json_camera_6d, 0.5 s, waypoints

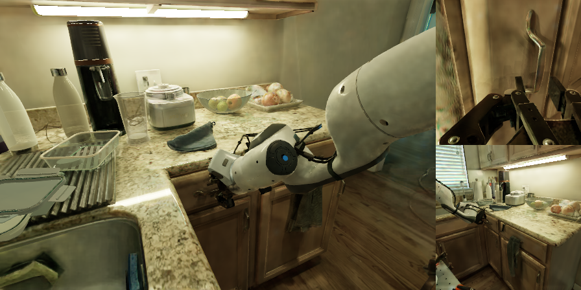R -18 146 701, -42 35 83, 29 92 -25, 33. Camera 312, -4 -92 -40
{"arm": {"position": [-0.018, 0.146, 0.701], "rotation": [0.858, -0.139, 0.494, 0.291, 0.925, -0.246], "gripper": 0.033}}

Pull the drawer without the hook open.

{"arm": {"position": [-0.012, 0.160, 0.726], "rotation": [0.870, -0.146, 0.470, 0.297, 0.917, -0.266], "gripper": 0.033}}
